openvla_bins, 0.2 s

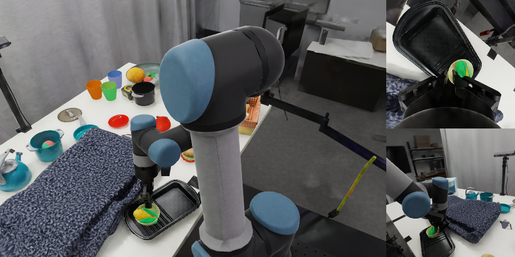R -148 243 1021, 0 91 42, -3 42 -91, 14. Camera 892, 0 -77 -64

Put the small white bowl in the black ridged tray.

128 128 128 128 128 128 47
